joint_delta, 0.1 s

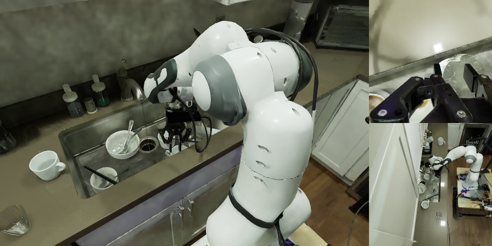R joints -10 9 0 -127 11 113 2, 431 -32 -9, -35 25 -90, 32 94 13, 36. Camera -89 264 705, 61 -40 -69, -55 -83 0

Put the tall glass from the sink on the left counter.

R500560501534493515481499
